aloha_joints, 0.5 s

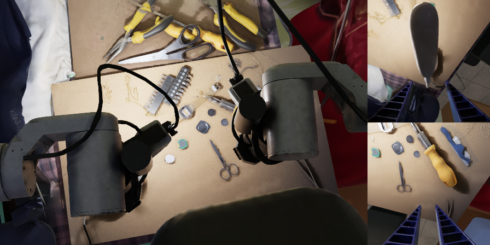R joints -52 -53 64 -126 -61 90 -28, 226 -153 97, -1 1 -100, 33 -95 -1, 28. L joints -67 54 -72 -133 68 90 60, 221 123 146, 0 -1 -100, -91 -42 0, 62. Camera 157 16 1033, 15 -3 -99, -20 -98 0
[-1.161, 0.935, -1.248, -2.325, 1.184, 1.562, 1.039, 0.60, -0.907, -0.932, 1.123, -2.201, -1.062, 1.563, -0.489, 0.27]

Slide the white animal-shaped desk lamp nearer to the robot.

[-1.196, 0.951, -1.207, -2.354, 1.249, 1.590, 1.024, 0.68, -0.907, -0.932, 1.123, -2.201, -1.062, 1.563, -0.489, 0.27]
